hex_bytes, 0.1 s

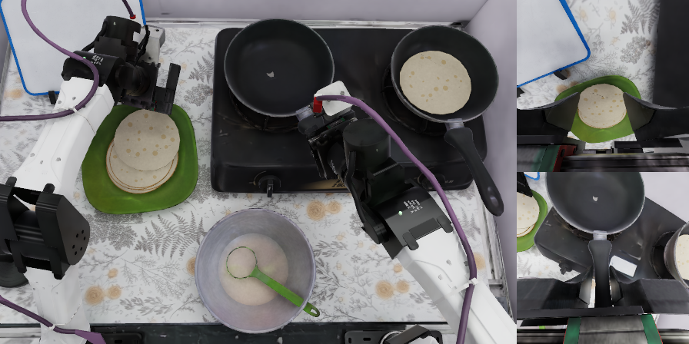R 141 650 235, -27 60 75, 89 -14 43, 30. L -212 774 369, 11 91 40, 97 -1 -23, 92. Camera 852, 3 96 26, 100 -3 0

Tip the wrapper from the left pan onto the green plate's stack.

801800805800800800FFF800800800800800800000
